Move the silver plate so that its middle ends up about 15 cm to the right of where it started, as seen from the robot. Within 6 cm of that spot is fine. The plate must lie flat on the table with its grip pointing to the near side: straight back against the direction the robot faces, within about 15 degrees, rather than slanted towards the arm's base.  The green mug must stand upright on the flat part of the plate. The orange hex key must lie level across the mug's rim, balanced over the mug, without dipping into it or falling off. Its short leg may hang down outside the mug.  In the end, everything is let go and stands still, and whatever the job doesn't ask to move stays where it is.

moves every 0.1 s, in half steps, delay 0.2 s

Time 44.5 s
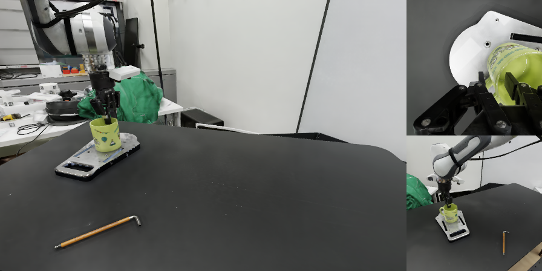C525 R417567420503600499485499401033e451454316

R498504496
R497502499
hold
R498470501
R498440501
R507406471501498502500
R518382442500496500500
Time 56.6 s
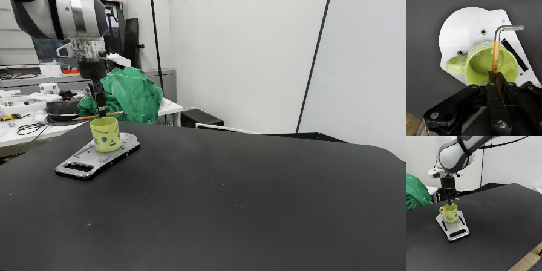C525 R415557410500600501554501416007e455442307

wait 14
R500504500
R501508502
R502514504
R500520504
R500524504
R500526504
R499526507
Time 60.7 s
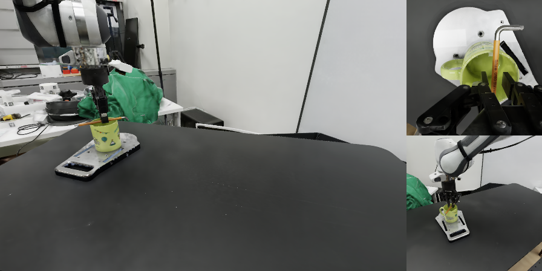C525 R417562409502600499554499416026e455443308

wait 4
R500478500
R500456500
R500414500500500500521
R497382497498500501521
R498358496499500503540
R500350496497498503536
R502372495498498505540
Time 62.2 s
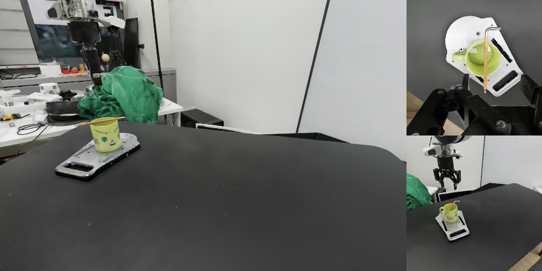C525 R417531409504600501553498415076e452432299

R497502499497498508500
R498502501497498508500
R496502502497498508500
R496502502499498507500
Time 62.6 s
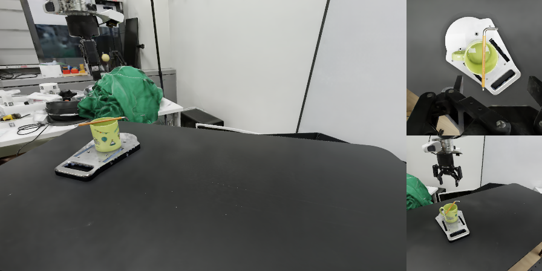C525 R417529409505600500553498415088e451431298

R496502502
R495502504
R495502504
R495502504
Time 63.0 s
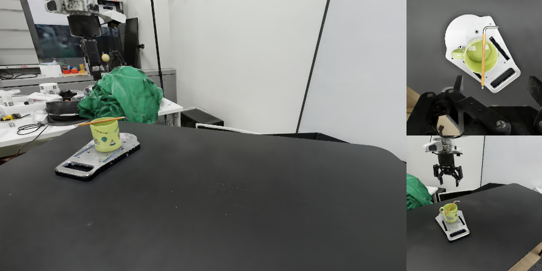C525 R417529409502600500554499416088e452431298

R497500503
hold
hold
hold
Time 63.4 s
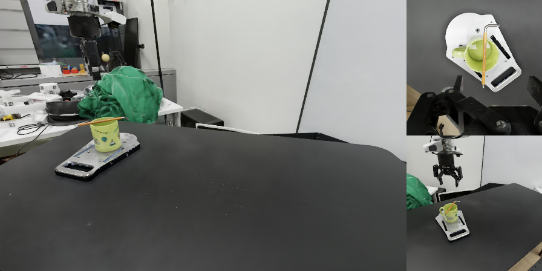C525 R416529409501600499554499416088e452432298

hold
hold
hold
hold
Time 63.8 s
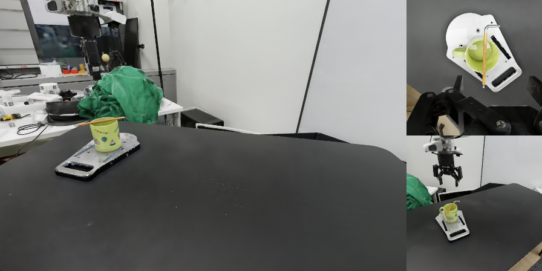C525 R416529409501600500554499416088e452432298

hold
hold
hold
hold
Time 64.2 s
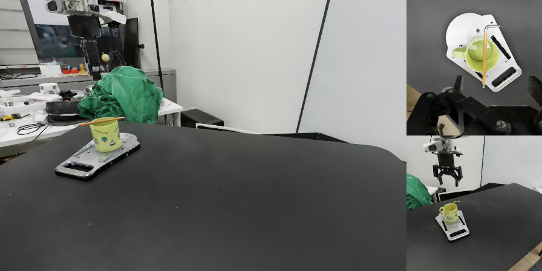C525 R416529409501600500554499416088e452432298

hold
hold
hold
hold
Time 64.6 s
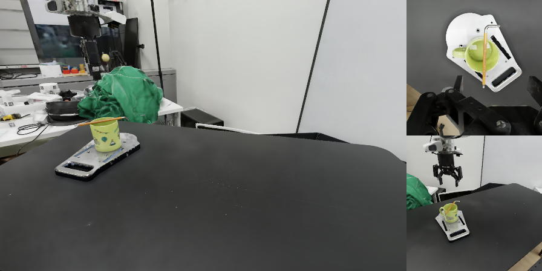C525 R416529409501600500554499416088e452432298

done
